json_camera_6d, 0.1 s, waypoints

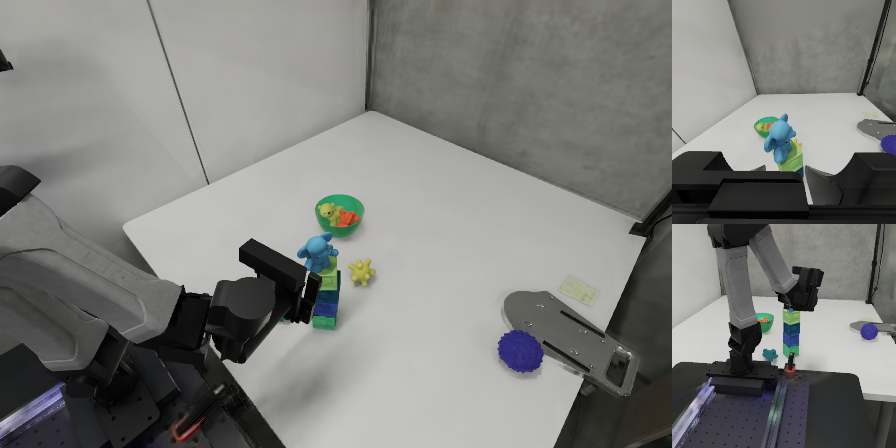R -58 100 593, 46 -48 75, 87 42 -26, 59. Camera 731, 0 -73 -69
{"arm": {"position": [-0.058, 0.100, 0.593], "rotation": [0.186, -0.768, -0.613, 0.869, 0.419, -0.262], "gripper": 0.059}}

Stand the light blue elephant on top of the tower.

{"arm": {"position": [-0.078, 0.099, 0.565], "rotation": [0.192, -0.766, -0.614, 0.883, 0.408, -0.234], "gripper": 0.074}}
